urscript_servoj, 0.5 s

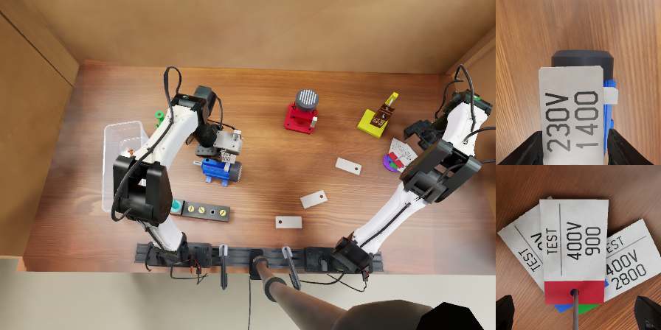R joints -36 136 122 -77 0 20, 367 -521 90, 0 2 -100, -85 -53 0, 79. L joints -13 102 81 -70 17 86, 304 132 137, -9 -29 -95, -99 15 4, 39. Camera -37 23 930, 36 2 -93, 4 -100 -1
servoj([-0.6292, 2.3685, 2.1314, -1.3438, -0.0057, 0.3505]) # right
rq_move(41) # right
servoj([-0.2288, 1.7841, 1.4106, -1.2163, 0.2968, 1.5020]) # left
rq_move(149) # left

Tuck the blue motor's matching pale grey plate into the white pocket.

rq_move(40) # right
servoj([-0.0959, 1.7387, 1.3200, -1.1896, 0.3092, 1.6813]) # left
rq_move(175) # left
